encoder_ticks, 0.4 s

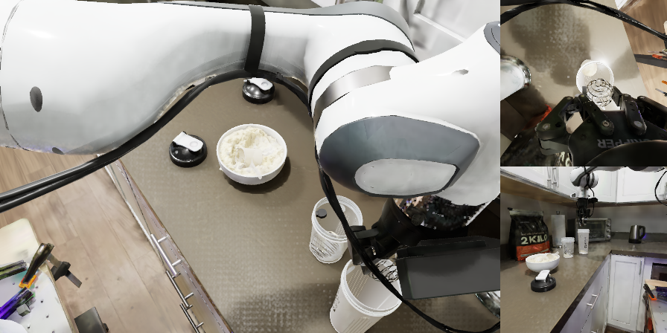R joints -17 27 -20 -75 10 100 -96, 588 -364 238, -1 0 -100, -87 50 1, 50. Camera 308 -428 728, 37 50 -78, 81 -59 1
1851,2353,1823,1200,2160,3183,961,50

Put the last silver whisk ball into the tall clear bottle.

1856,2349,1826,1124,2160,3259,958,40
